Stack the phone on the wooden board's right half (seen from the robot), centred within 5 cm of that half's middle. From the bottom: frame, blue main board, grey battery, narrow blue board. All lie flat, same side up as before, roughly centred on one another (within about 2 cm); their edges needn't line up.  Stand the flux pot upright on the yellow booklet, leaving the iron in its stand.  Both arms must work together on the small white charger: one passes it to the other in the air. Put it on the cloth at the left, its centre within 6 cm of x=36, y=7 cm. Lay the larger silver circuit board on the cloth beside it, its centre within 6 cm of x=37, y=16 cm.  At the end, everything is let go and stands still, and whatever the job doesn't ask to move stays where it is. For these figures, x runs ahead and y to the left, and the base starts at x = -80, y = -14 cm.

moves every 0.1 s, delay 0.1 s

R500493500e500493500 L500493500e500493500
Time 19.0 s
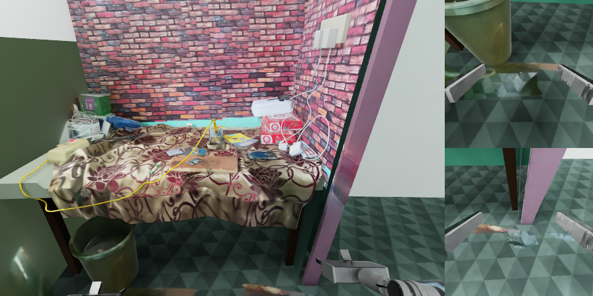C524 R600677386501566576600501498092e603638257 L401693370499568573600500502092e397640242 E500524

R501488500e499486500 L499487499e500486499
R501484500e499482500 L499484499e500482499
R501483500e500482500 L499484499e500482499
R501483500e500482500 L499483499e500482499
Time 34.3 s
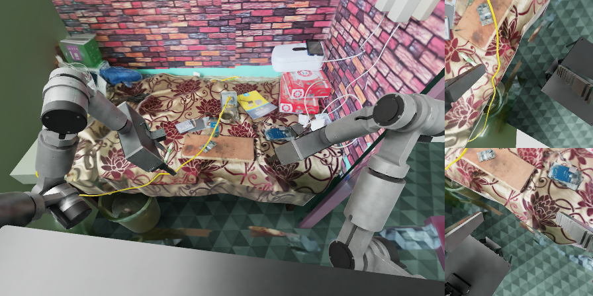C552 R544626340478588542589500546092e562616271 L462631337530594516546501411092e405614305 E507552

B518506496
B517506496
B518506496
B518506496
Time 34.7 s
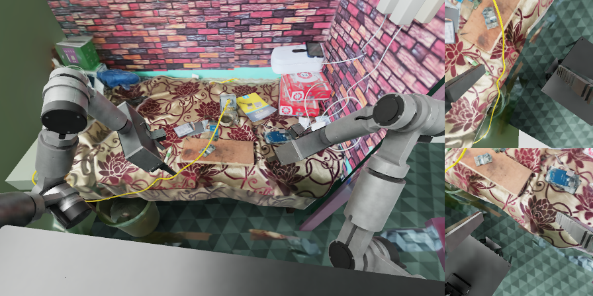C552 R545622343478588542589500546092e563612274 L462627340530594517547501412092e405610307 E507552

B518506496
B518506496
B517506496
B517506496
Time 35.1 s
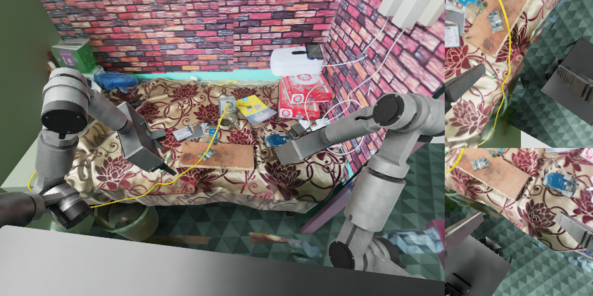C552 R540621341478588542589500546092e558611272 L457626339530594517547501412092e400609306 E507552

B517506496
B517506496
B517506496
B517506496
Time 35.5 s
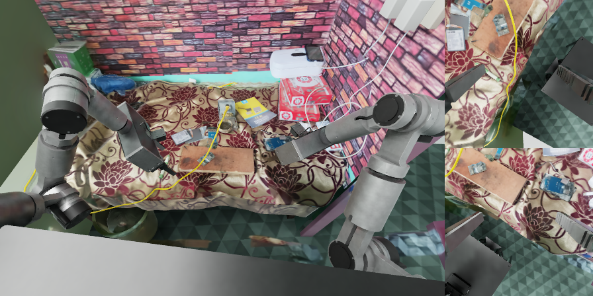C551 R544621345477588542588500547092e563611276 L461626341530594517548501412092e405610307 E507552

B517505496
B518505496
B518505496
B518506496
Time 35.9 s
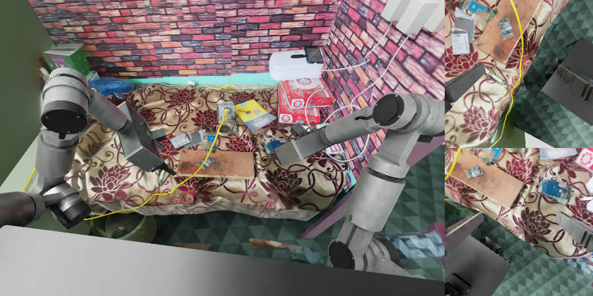C552 R542618345478588542589500546092e560608276 L459623342530594517547501412092e402606308 E507552

B518506496
B517506496
B517506496
B517506496
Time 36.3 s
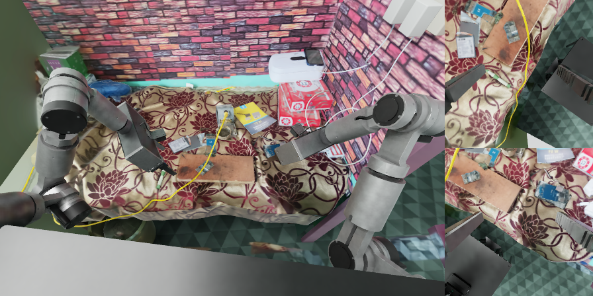C552 R541624344478588542589500546092e559613275 L459628342530594516546501411092e402612310 E507552

B517506496
B518506496
B518506496
B518506496
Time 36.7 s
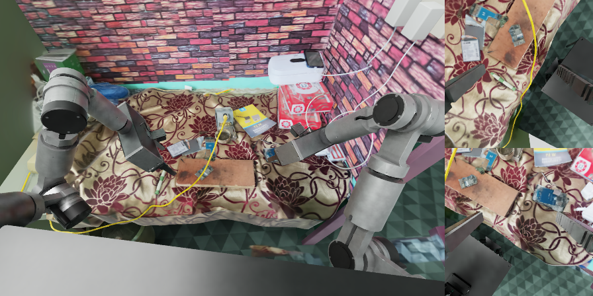C553 R544624339478588542589500545092e561613269 L462629337530594516546501411092e404612304 E507552

B517506496
B517506496
B517506496
B517506496
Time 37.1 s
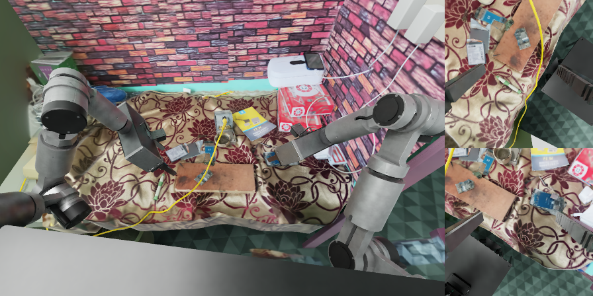C552 R546618341478588542589500546092e563607272 L463623339530594517547501412092e406606306 E507552

B518506496
B518506496
B518506496
B517506496
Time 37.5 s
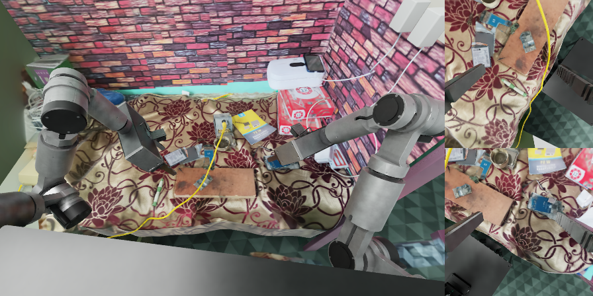C552 R542623343478588542589500546092e560613274 L459628340530594517547501412092e402612307 E507552

B517506496
B517505496
B517505496
B517506496
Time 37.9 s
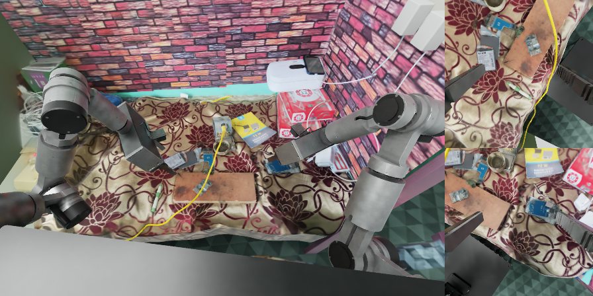C552 R541620345478588542589500546092e559610276 L459625343530594516546501411092e401608310 E507552

B517506496
B518506496
B518506496
B518506496
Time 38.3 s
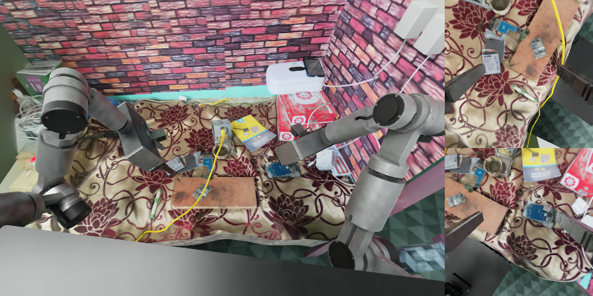C552 R543622342478588542589500546092e561611273 L461627339530594517547501412092e404610307 E507552

B517506496
B517506496
B517506496
B517506496
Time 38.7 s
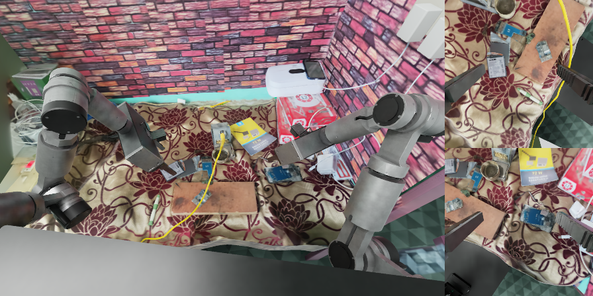C552 R547626343478588542589500547092e565616273 L464631339530594517547501412092e407614306 E507552

B518506496
B518506496
B518506496
B517506496
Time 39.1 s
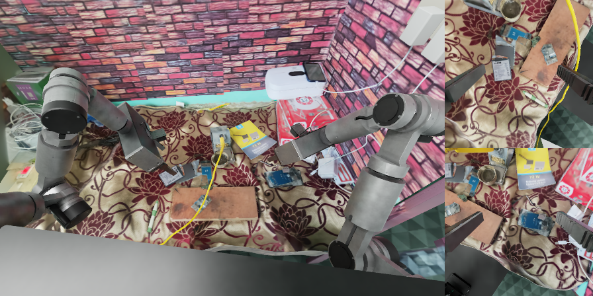C552 R543624340478588542589500546092e561613270 L461629337530594517547501412092e404612304 E507552

B517506496
B517506496
B517505496
B518506496
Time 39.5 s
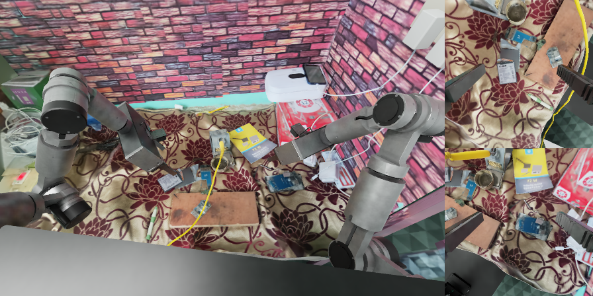C552 R539625344478588542589500546092e557614275 L456630341530594517547501412092e399613308 E507552

B518506496
B518506496
B517506496
B517506496
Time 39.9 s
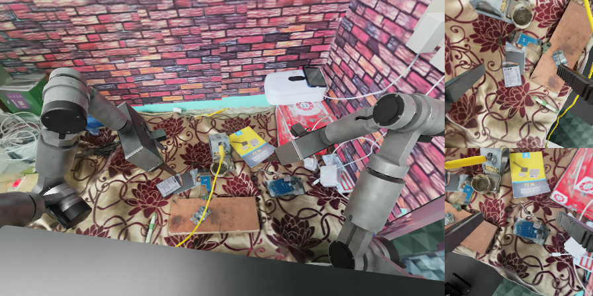C552 R542622343478588542589500546092e560611274 L459627340530594517547501412092e402610307 E507552

B517506496
B513504497
B508503499
hold
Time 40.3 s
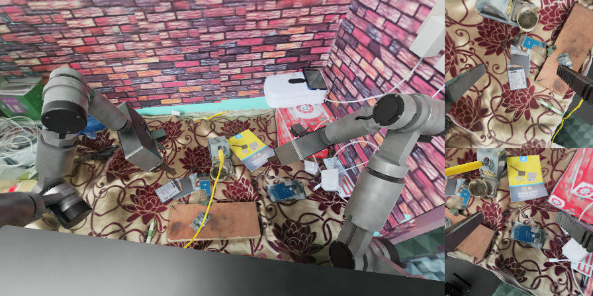C552 R544622341477588542588500547092e563612271 L462627337530594517548501412092e405610303 E507552

hold
hold
hold
R502504499498494498500 L503504496500506499489
R504509498497489497500 L506507491501511497489
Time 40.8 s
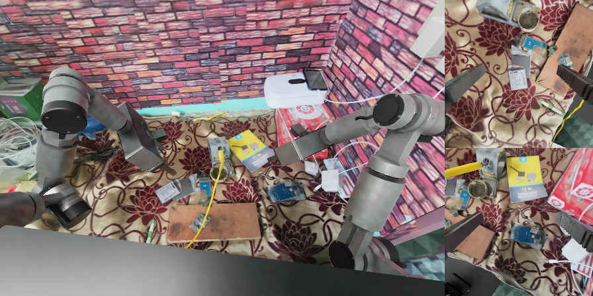C552 R544623340477589540586499551092e565612272 L463628335531594516544501410088e404611301 E507552

R507516496494482496500 L513514481501521495494
R509522494491474494500 L517520475502530493500
R511526494491471491500 L519523471501533491500
R513527494492469490500 L520525468499535491500
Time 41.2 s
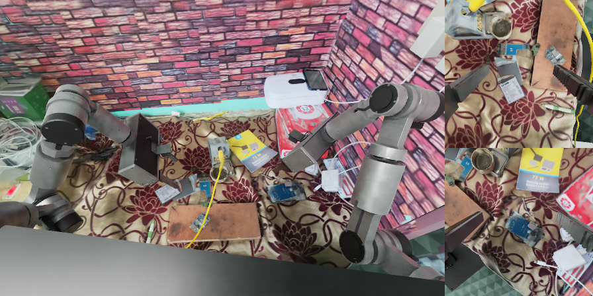C552 R548632338475595521563499578092e572611277 L470635326545589503504501400083e399616296 E507552

R513528494493469489500 L520526468498536492500
R513529495495469488500 L520527467497536492500
R513529495497469487500 L519528470497531492500
R513530494497469487500 L518530473496526494500
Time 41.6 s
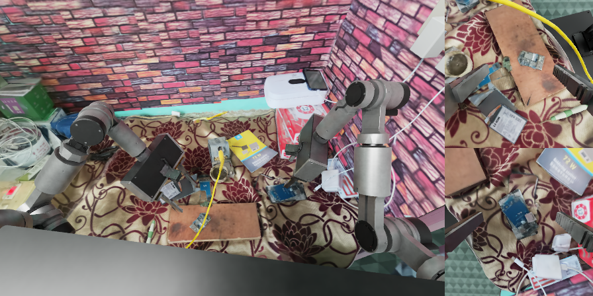C552 R554646335490599502512499599092e580610280 L479649311548583472449501414083e397619292 E507552

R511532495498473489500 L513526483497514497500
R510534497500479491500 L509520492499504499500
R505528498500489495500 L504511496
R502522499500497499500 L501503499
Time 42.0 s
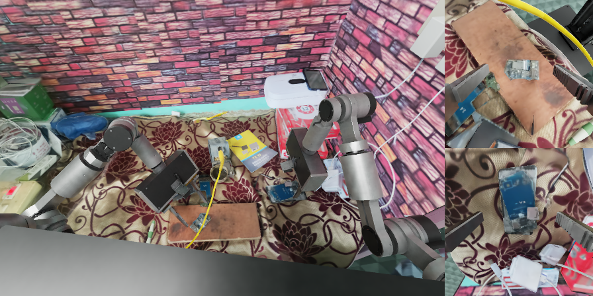C552 R557658334501600500487500599092e583612279 L482656307547581466442500419083e399620291 E507552

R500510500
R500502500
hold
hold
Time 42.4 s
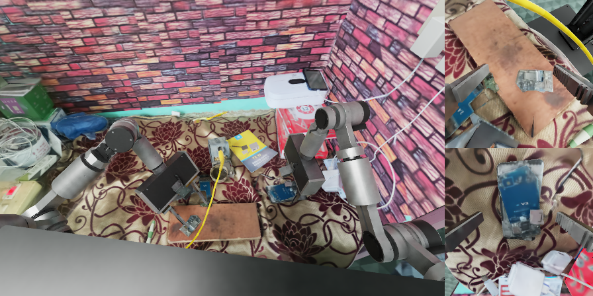C552 R557661334500600500487500599092e583614278 L482656307547581466442500419083e399620291 E507552

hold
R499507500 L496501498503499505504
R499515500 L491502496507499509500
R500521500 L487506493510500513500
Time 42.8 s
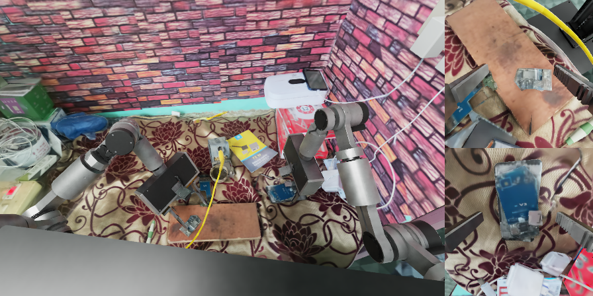C552 R557664334500600501487499599092e583615277 L481657307542586470442500418086e399620291 E507552

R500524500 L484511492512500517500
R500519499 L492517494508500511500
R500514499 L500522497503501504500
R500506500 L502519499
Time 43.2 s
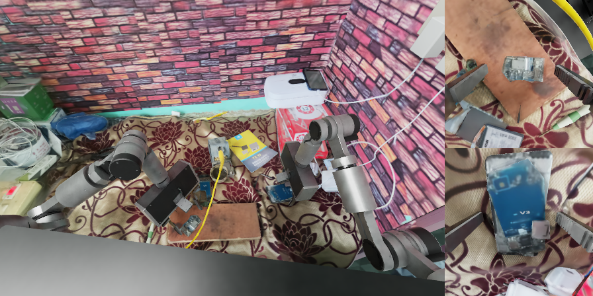C552 R556672334500600501487499599092e583617274 L477664304527594480442500419086e401621290 E507552

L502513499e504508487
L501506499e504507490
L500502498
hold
